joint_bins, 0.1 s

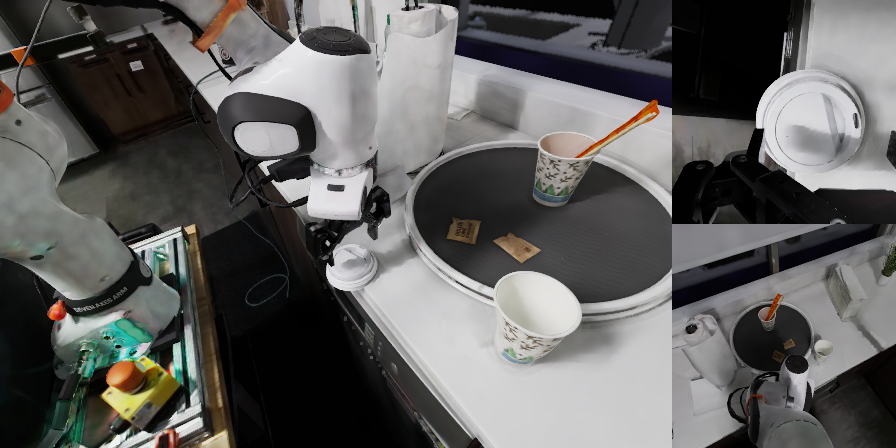R joints -2 0 -17 -150 10 147 52, 397 -124 49, -3 11 -99, 98 17 -1, 88. Camera 282 -495 476, 19 71 -68, 91 -39 -16

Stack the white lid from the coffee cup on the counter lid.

128 136 128 138 130 127 128 255
